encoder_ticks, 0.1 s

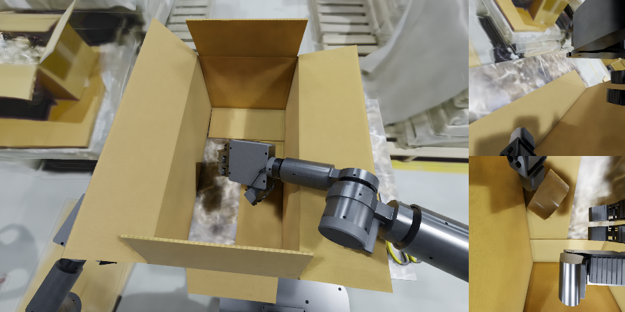R joints -50 128 -152 37 27 -25 135, 489 136 146, 30 -35 -89, -67 -74 6, 83, tips -59 -46 147, -83 -140 146, -59 -159 143, -6 -90 64. L joints -67 -101 -158 118 -116 -88 -75, 367 430 183, 30 2 -95, 95 -1 30, 129, tips -62 47 147, -95 192 126, -74 219 119, -11 105 32. Camera 268 139 723, 40 9 -91, 7 -100 -7
1481,3505,316,2473,2354,1769,3580,83,-59,-46,147,-83,-140,146,-59,-159,143,-6,-90,64,1285,899,254,3391,726,1044,1194,129,-62,47,147,-95,192,126,-74,219,119,-11,105,32

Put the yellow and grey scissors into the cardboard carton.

1506,3474,328,2553,2422,1718,3553,88,-59,-46,147,-83,-140,146,-59,-159,143,-6,-90,64,1285,899,254,3391,726,1044,1194,129,-62,47,147,-95,192,126,-74,219,119,-11,105,32
